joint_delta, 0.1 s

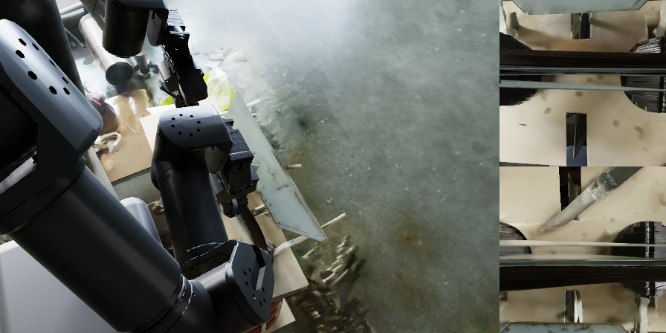R joints -30 -36 84 -122 44 82 73, 259 -115 155, 1 2 -100, 100 1 1, 2. L joints -29 48 -80 -127 -39 77 -69, 260 180 159, 1 1 -100, -100 1 -1, 1. Camera 112 -522 974, 22 50 -84, 91 -41 0

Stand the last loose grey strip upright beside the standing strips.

R545512464546489459465498 L545482533546507463531499
